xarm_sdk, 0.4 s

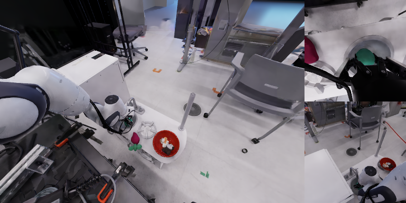R 571 191 -25, 10 7 -99, 6 100 8, 60. Camera 393 -235 719, 48 41 -77, 61 -79 -5
arm.set_servo_cartesian([570.6, 190.5, -24.7, 175.6, 5.5, 176.2])
arm.set_gripper_position(585)

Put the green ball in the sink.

arm.set_servo_cartesian([571.0, 191.8, -28.6, 176.0, 6.0, 176.3])
arm.set_gripper_position(203)
